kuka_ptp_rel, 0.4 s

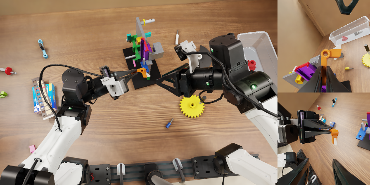R joints 22 61 65 -45 -40 10, 224 -40 310, 29 81 -51, 61 -56 -56, 36. L joints -13 68 29 33 55 40, 279 44 258, 38 -92 -6, -78 -28 -56, 7. Camera -41 47 891, 37 -2 -93, -8 -100 -1

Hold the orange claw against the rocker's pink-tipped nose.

R: GRIP(34.7)
L: PTP_REL {A1 -1.37, A2 0.17, A3 2.00, A4 -1.89, A5 2.62, A6 2.06}
L: GRIP(0.0)
